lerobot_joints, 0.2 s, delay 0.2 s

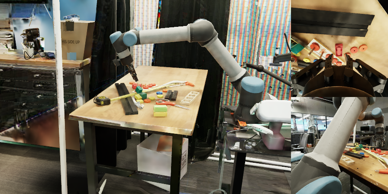R joints -349 -132 -54 -107 82 -19, 691 -37 71, -35 -21 -91, 52 -85 0, 42. Camera 189 1500 497, 26 -91 -32, -96 -27 1
{"j1.pos": -349.0, "j2.pos": -131.8, "j3.pos": -54.2, "j4.pos": -106.7, "j5.pos": 82.1, "j6.pos": -19.1, "grip.pos": 50}

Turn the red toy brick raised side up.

{"j1.pos": -348.9, "j2.pos": -132.0, "j3.pos": -57.7, "j4.pos": -103.0, "j5.pos": 82.1, "j6.pos": -19.0, "grip.pos": 49}
